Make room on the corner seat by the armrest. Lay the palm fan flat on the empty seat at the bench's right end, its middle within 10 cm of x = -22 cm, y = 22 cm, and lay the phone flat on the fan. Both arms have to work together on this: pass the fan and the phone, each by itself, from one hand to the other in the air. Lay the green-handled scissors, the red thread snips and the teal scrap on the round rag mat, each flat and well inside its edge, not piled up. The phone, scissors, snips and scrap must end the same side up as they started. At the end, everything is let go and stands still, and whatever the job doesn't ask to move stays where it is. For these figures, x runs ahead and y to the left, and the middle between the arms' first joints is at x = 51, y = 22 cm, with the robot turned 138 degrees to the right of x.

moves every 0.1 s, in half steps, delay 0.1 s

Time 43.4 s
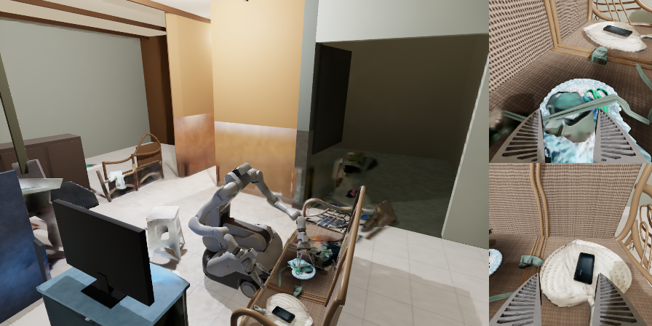C518 R535797580572562469461500408098e422756669 L616834660500567426400500500097e575753794

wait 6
L499474507
L499448512
L500444538498492501496
L498452562499484503500
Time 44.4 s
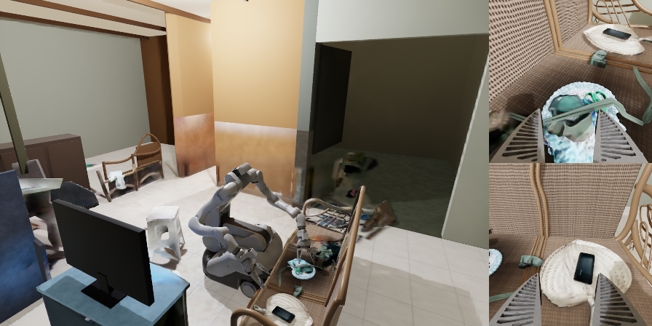C518 R535797580572562469461500408098e422756669 L616828662502567425400501499096e573753798

L490476593501474502493
L485488611501466502493
L474500624502464504493
L471502623503466505493
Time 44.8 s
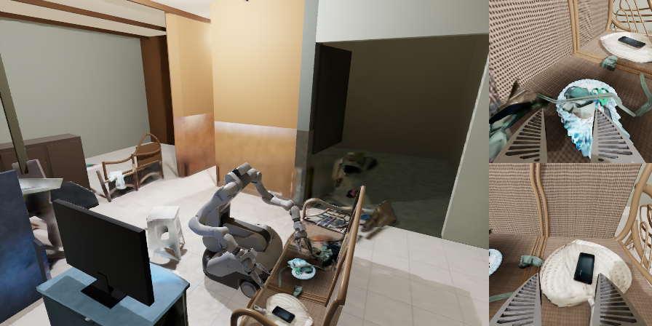C518 R535797580572562469461500408098e422756669 L619819680518565427403502477085e561756814

L470504621503466505493
L472504620502464504493
L470510617500466504493
L470514617498466505493
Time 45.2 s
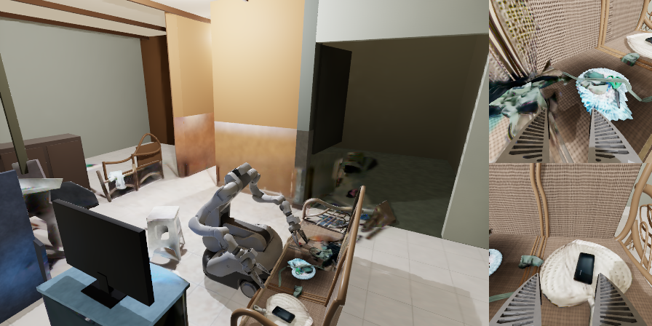C518 R535797580572562469461500408098e422756669 L618817705537566435412502453073e539758827

L475518617498466505493
L477518613498466505493
L482520608499466503495
L484520605498468501500
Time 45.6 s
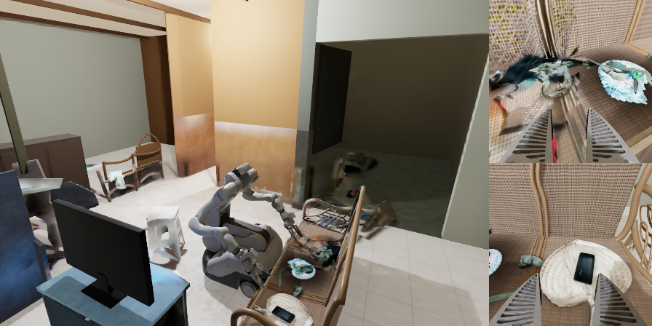C518 R535797580572562469461500408098e422756669 L616820730551567446427501432062e515756834

L488518581498476501500
L490514559499482503500
L496504527498492501500
L498500505
